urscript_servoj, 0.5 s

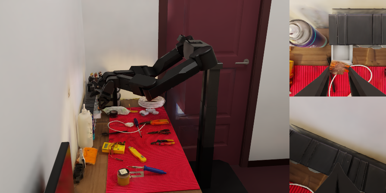R joints -54 6 41 -53 -28 -4 51, 692 -64 203, 69 19 -70, 38 -92 13, 0. L joints 65 -14 -73 65 65 48 -64, 622 97 189, 41 1 -91, 1 -100 -1, 32. Camera 514 1786 862, -9 -93 -34, -99 10 0
servoj([-0.9455, 0.1128, 0.7208, -0.9278, -0.4939, -0.0728, 0.8961]) # right
rq_move(255) # right
servoj([1.1386, -0.2457, -1.2709, 1.1366, 1.1284, 0.8404, -1.1214]) # left
rq_move(172) # left

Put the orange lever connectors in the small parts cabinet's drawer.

servoj([1.1221, -0.1709, -1.2520, 0.9372, 1.1589, 0.7243, -1.0327]) # left
rq_move(204) # left
